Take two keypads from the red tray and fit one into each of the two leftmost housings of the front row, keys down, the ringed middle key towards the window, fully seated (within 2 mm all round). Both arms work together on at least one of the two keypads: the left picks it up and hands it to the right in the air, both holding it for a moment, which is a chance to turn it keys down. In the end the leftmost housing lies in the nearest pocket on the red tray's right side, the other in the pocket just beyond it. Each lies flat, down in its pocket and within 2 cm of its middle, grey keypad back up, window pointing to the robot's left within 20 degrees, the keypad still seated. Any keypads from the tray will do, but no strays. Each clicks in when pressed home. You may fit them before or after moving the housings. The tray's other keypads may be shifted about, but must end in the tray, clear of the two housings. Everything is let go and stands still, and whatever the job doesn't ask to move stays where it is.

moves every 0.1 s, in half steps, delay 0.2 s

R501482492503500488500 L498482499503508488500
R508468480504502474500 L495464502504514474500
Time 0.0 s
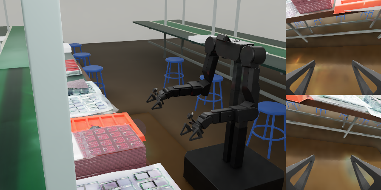C520 R512711770418553479464482592099e618688819 L563711642424552460461513591099e674688681

R498436469503502477500 L485428489499518476500
R489420463499500480500 L474412489499520480500
R495430459500498478500 L477424497500520478500
R501440461501500477500 L481436503501518477500
R503442456500500474500 L479438509502518475500
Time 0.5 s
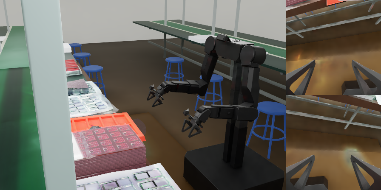C520 R514705770433573487464484592099e611687816 L564705642437572472476516596099e669685672

R501440455500498474500 L475434514502520475500
R500438457501498477500 L473434517502520475500
R501442461502500475500 L475442518502518475500
R504446458500500474500 L473448524502518473500
R512444461503500467500e258256669 L483450532506518464500e451344331
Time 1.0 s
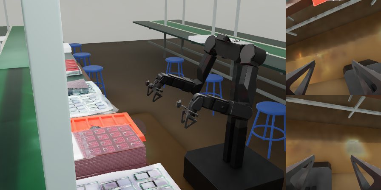C520 R514694765453588492463488592099e596681811 L560691646453587484496515599099e656676660

R501428509527496470500e254220652 L474428511491520470500e438296314
R504434528529502462500e293222592 L484440508490520466500
R517452522529504456500e347252534 L483458532494522463500
R517458518529504456500e389288497 L474458537495520465500e399332467
R499448513525506467500 L473458534499516467500e404342493
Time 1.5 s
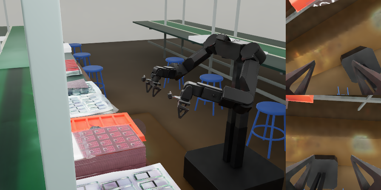C520 R515682753474596487460502592099e565649825 L555679657477597498514506599099e641644635

R482444506518506477500 L469456522493516469500
R497478497507502483500e477432477 L476474510494508482500
R494498504507500499500 L484496508496502494500e471468512
L503512499
R507504499 L502508494
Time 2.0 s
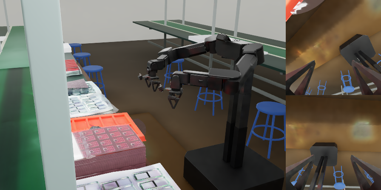C520 R516673753498600499462500593099e549617821 L549669666499600500528501596099e622614633

R508502497 L496498494
R508504497 L496498494
R505502498 L497498497
hold
hold
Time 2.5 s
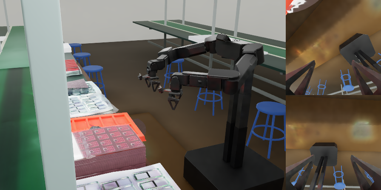C520 R517673753498600499463500593099e549616821 L549671666500600500528500596099e621614633

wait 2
B505500500
B510499500
B515499500
B519499500
B520498500
B521498500
B520498500
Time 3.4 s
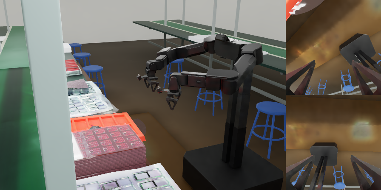C520 R514673752499600500463500593099e547616820 L547671664500600500528500596099e619613632

B520497500
B520497500
B520497500
B520497500
B520497500
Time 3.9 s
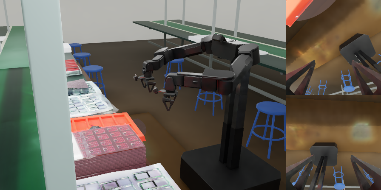C520 R508673750499600500463500593099e541616818 L541671662500600500528500596099e613613630

B520497500
B520497500
B520497500
B521497500
B521497500
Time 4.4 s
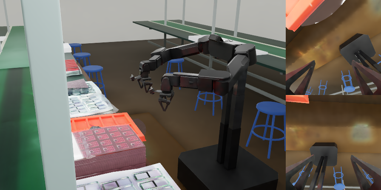C520 R502673748499600500463500593099e534616816 L535671660500600500528500596099e607613628

B521497500
B520497500
B520497500
B520497500
B520497500
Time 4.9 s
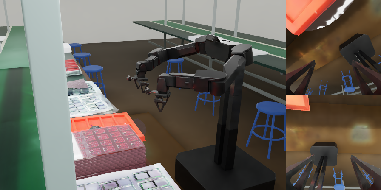C520 R497673747499600500463500593099e529616814 L529671659500600500528500596099e601613627

B520497500
B520498500
B520498500
B520498500
B520497500
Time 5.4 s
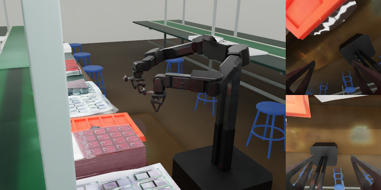C520 R491673745499600500463500593099e523616813 L524671657500600500528500596099e596613625

B520497500
B520497500
B520497500
B520497500
B520497500
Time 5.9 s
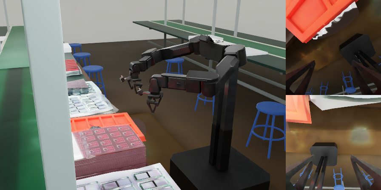C520 R485673743499600500463500593099e518616811 L518671655500600500528500596099e590613623

B520497500
B520497500
B520497500
B520497500
B520497500
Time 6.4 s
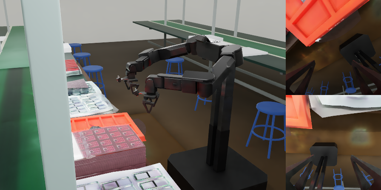C520 R480673741499600500463500593099e512616809 L512671653500600500528500596099e584613621

B520497500
B520497500
B521497500
B521497500
B521497500
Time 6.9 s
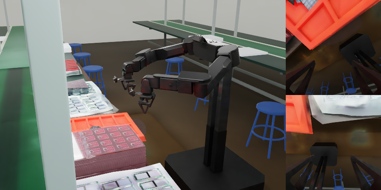C520 R474673739499600500463500593099e506616807 L506671651500600500528500596099e578613619

B520497500
B520497500
B520497500
B520497500
B520497500
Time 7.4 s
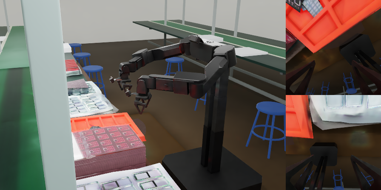C520 R468673738499600500463500593099e500616805 L501671650500600500528500596099e573613618

B520497500
B520498500
B520498500
B520498500
B520497500
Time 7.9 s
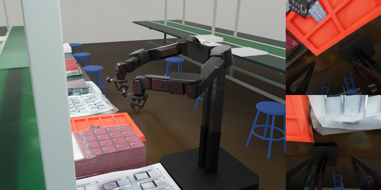C520 R462673736499600500463500593099e495616803 L495671648500600500528500596099e567613616

B520497500
B520497500
B520497500
B520497500
B520497500
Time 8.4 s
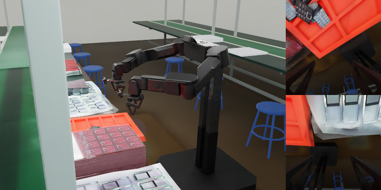C520 R457673734499600500463500593099e489616802 L489671646500600500528500596099e561613614

B521497500
B521497500
B521497500
B520497500
B520497500
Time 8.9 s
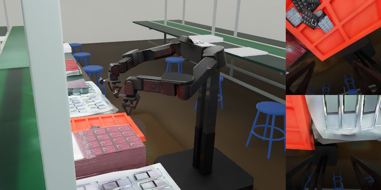C520 R451673732499600500463500593099e483616800 L483671644500600500528500596099e555613612

B520497500
B520497500
B520497500
B520497500
B520497500
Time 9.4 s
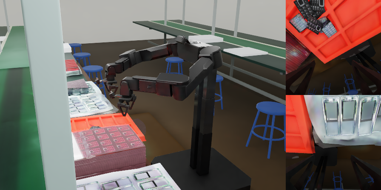C520 R445673730499600500463500593099e477616798 L478671642500600500528500596099e550613610

B520497500
B520497500
B520497500
B520497500
B520497500
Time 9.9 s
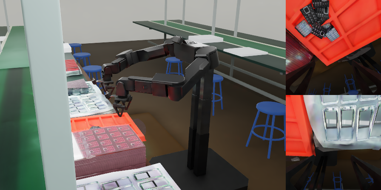C520 R439673728499600500463500593099e472616796 L472671640500600500528500596099e544613608

B520497500
B520498500
B520498500
B520498500
B520497500
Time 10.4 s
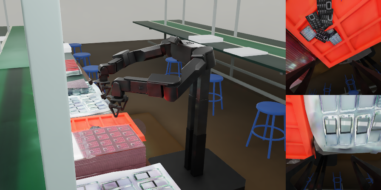C520 R433673726499600500463500593099e465616794 L466671638500600500528500596099e538613606

B521497500
B521497500
B521497500
B520497500
B520497500
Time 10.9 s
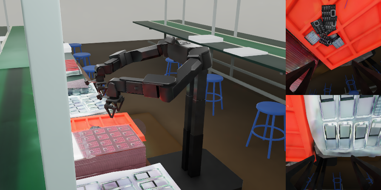C520 R428673725499600500463500593099e460616792 L460671637500600500528500596099e532613605

B520497500
B520497500
B520497500
B520497500
B520497500
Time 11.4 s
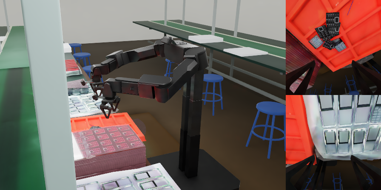C520 R422673723499600500463500593099e454616790 L455671635500600500528500596099e527613603

B520497500
B520497500
B520497500
B520497500
B515498500
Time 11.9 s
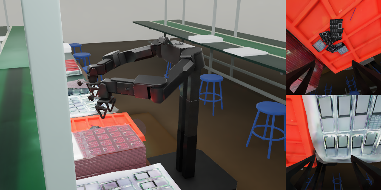C520 R416673721499600500463500593099e449616789 L449671633500600500528500596099e521613601

B510498500
B506498500
hold
hold
hold
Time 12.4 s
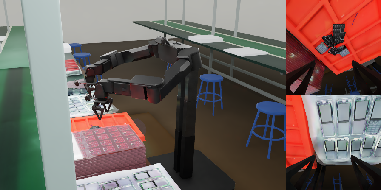C520 R412673720499600500463500593099e445616787 L445671632500600500528500596099e516613601

hold
L481506509502500496489
L464516520500500494489
L442524530502500490480
L436526539501502487487e416474572
L447520524500496489493e431464562
L448522505493496491487
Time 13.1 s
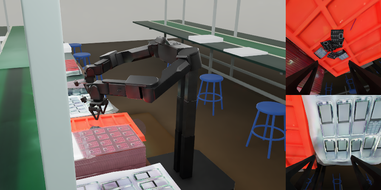C520 R412673719499600500462500593099e445616787 L438675636505600502529496596078e509614606

L452530511499496491487
L459536516500496489493
L478540517501498492500e459494557
L496544505500496494500e474494537
L502538484491498496500
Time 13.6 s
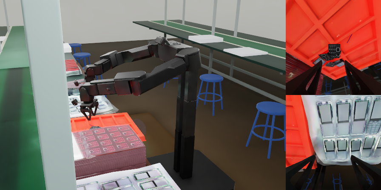C520 R412673720499600500463500593099e445616788 L426680642512599504529493596060e495610621

L494520493
L498516506
L503518510
L505524509e488494519
L509528506e488494519
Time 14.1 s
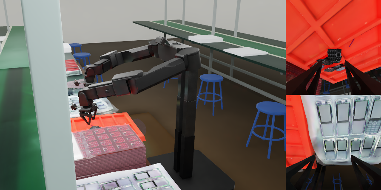C520 R412673720499600500463500593099e445616788 L425685641513599503527494596060e492610626

L507522499493504495500
L495506502
L497504503
L498504504
L500504504
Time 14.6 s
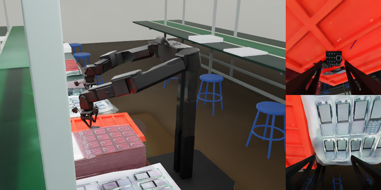C520 R412673720499600500463500593099e445616788 L427690642515599503527494596060e491610628

L500504504
L501504507
L502504505
L501504507
L500502504
hold
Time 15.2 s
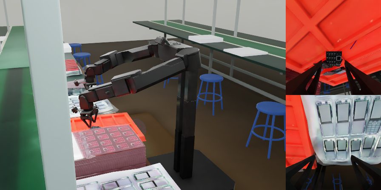C520 R412673720499600500463500593099e445616788 L426690642514599502527494596060e490610629

hold
hold
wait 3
L504508500
L505516498
L509522499
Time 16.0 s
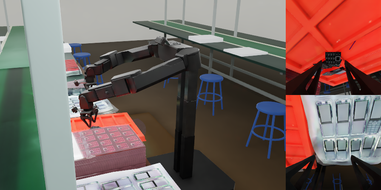C520 R412673720499600500463500593099e445616788 L426690643514599502528494596060e490611629

L507522499
L506516500502500501500
L504514500e496494505
L506510500e496490505
L505506493
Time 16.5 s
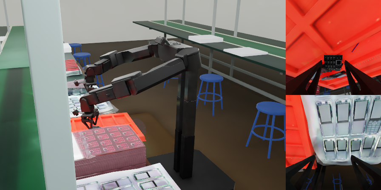C520 R412673720499600500463500593099e445616788 L427695643514599504527493596060e490613629

L500500500500500500500 B500500500
L500500500500500500500
L496492500
L496492500
L496492500500500500495
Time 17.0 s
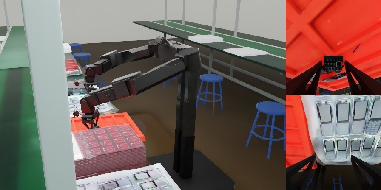C520 R412673720499600500463500593099e445616788 L427696642514599502528494596061e490613629

L496492500500500500495
L496492500499500502492
L497492503501500503492
L498494504502502501492
L499496502500502500492
L500496500500500500492
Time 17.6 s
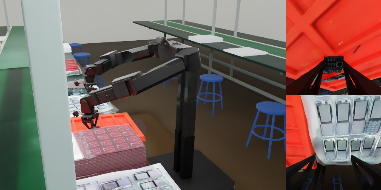C520 R412673720499600500463500593099e445616788 L427696642513599502527494596049e490613630

L500496500500500500495
L500496500500500500495
L500492500500500500506
L500488500
L499482502
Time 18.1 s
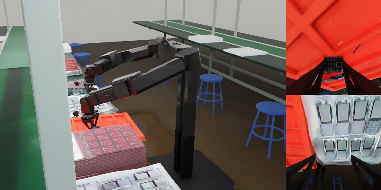C520 R412673720499600500463500593099e445616788 L427696642514599502527494596047e490613630

L497476501
L499472497
L500470496
L500466494e501464492
L500464494e500458494
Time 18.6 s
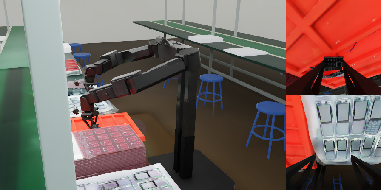C520 R412673720499600500463500593099e445616788 L427693643514599501528495596047e490611629

L500474483
L503490488
L506502491
L507504494
L507504494
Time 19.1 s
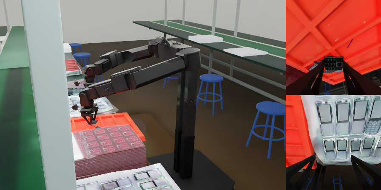C520 R412673720499600500463500593099e445616788 L426687643513599502528495596048e490605629

L505502493
L502500494
hold
hold
hold
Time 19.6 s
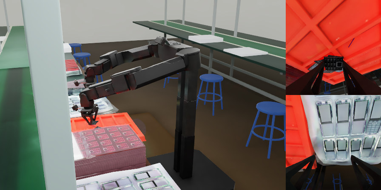C520 R412673720499600500463500593099e445616788 L427687642513599502528494596048e491605627

R506490496491490507500 L500482500
R513484490481480514500 L502462501
R525482493475476514500 L505444509509498504500
R526488500476476512500e516488556 L503428514518498509500
R527488498478476512494e516482552 L508438516523498512500
R521480502482476518494 L512452522526496511500e530466458
R520472493476476516495 L515462528527496509500e528474464
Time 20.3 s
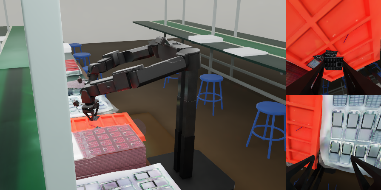C520 R415671716490598480447511584098e448617796 L429679644511599510525487596048e494601622

R524478495475476514500 L514464519520498510500
R526490500478476512500 L515468521524496510500
R526488500478476512500 L517470522526496511500
R523484496477478514500 L515472526526496511500
R522484498477478514500 L521478528527498509500
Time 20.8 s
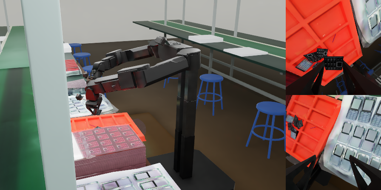C520 R419665714481589458427516567092e452617807 L432672649502595533522468592048e502598612

R524486499478476512494 L523484529527498507500
R521486502478478512494 L522484526527496507500
R517486500479480515495 L520480525527496509500
R520488499479480515500 L520478525527496509500e541544469
R520488498479478515500 L520478525525496508500e540552471
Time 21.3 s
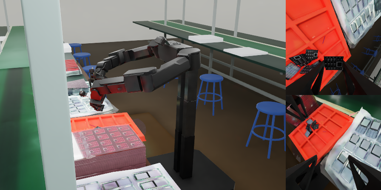C520 R424660711482574435412518545085e457618815 L436666654492584553521449584048e510601604

R519488501479478513500 L520480530527496509500
R514488502479480513500 L519478527527496509500
R509490504479482515500 L518474525527496509500
R509492504479482513494 L520478521527496509500e539554484
R509492504479480513494 L521480522527496509500e540564486
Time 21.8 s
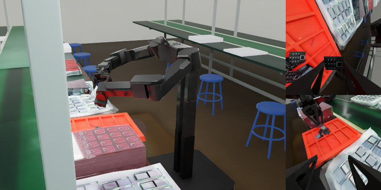C520 R431655707489556418403511520084e461619820 L440661660483570570522434572048e518610598

R507490503479480513495 L522480526529496509500
R506490502479482513500 L521476524527496509500
R506490500479482513500e506520500 L517472522526496511500
R510490497478480512500e504524495 L517476522525496508500e537560500
R509490493478480512500 L521480522525496508500e539572505
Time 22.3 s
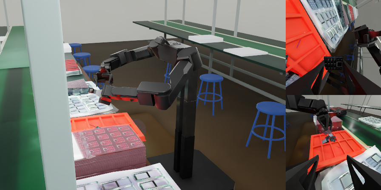C520 R436650706502537407400498497077e462621821 L444656665475550583524420555048e527621595

R512488486478480512500 L519478527529494509500
R515486485475478514494 L518474529529496509500
R517488485476478512494 L518470525526496511500
R517488479478480512495 L518476520524494510500e532564517
R519486475478478512500 L521478524525496508500e535574525
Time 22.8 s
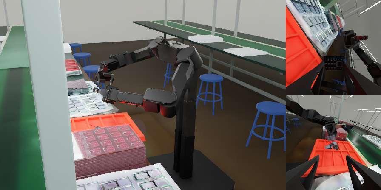C520 R440646705518518403404481479072e462625819 L447651671468528590528412537048e534634596

R525484465476476512500 L514476534529496509500
R524486458478480511500 L511472548528498511500
R521490465484488507500 L507474535519500508500e507550531
R514496471493494501500 L503486529509500504500e504548532
R511500474 L495488528509500506500
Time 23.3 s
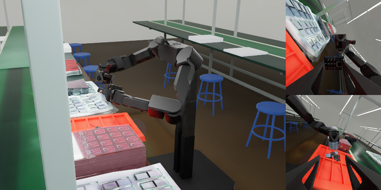C520 R446642698535503406413465466069e459631811 L451647675462508592533408522048e540646600

R511500472 L497486529507502503500
R512500475498498499500 L495490522
R513498479 L497492518e497534529
R512498481 L498490521505500504500e499540534
R512498481497496501500 L496486524509500504500
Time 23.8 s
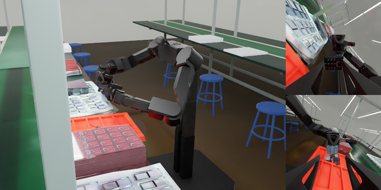C520 R447642693536502407414463466069e457633807 L450647679461505592533408519048e540652604

R514498482 L499492519
R512500481 L498492514
R510500487e500512489 L497490514e497522523
R506500491e501510492 L499490513e497522523
R506500496 L499486513507500503500
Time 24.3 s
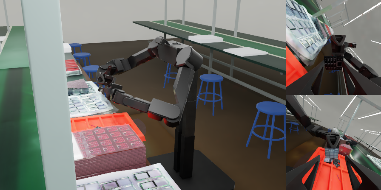C520 R449642690537501407414462466069e457635805 L450647681461504592533407518048e540656607

R505502498 L501494507
R505502498 L500496506
R503502497 L500496506
R503502497 L500496506
L500496504
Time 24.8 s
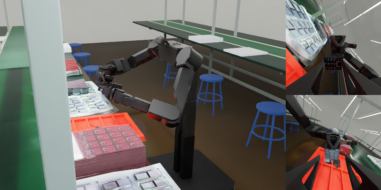C520 R449642689537501407414462465069e457635804 L450646682461502592534408517048e540659609

hold
hold
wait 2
R504498491
R509498484
R511496479
